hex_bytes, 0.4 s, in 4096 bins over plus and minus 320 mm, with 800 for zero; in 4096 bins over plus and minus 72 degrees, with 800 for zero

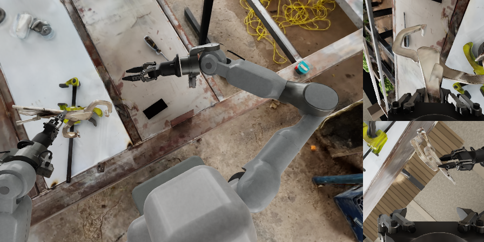R -192 769 393, -99 5 -14, 6 -73 -68, 89. L -409 819 263, 11 59 80, -51 72 -46, 29. Camera 1103, 0 96 28, 100 0 0

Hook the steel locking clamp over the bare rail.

86088D9DB750A455DA000800800800800800800FFF
